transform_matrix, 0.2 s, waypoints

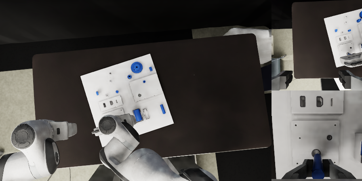R 360 120 55, -6 -5 -100, 21 -98 3, 15. L 380 350 292, 2 2 -100, -3 -100 -2, 78. Camera 402 23 1285, 10 -1 -99, -10 -99 0
right matrix: 0.976 0.212 -0.059 0.360 0.209 -0.977 -0.046 0.120 -0.068 0.032 -0.997 0.055; gripper: 0.015
left matrix: 1.000 -0.027 0.016 0.380 -0.027 -1.000 0.015 0.350 0.015 -0.016 -1.000 0.292; gripper: 0.078

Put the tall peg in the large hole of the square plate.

right matrix: 0.976 0.211 -0.050 0.361 0.209 -0.977 -0.040 0.121 -0.058 0.029 -0.998 0.053; gripper: 0.008
left matrix: 0.999 -0.028 0.015 0.380 -0.028 -0.999 0.015 0.350 0.014 -0.015 -1.000 0.292
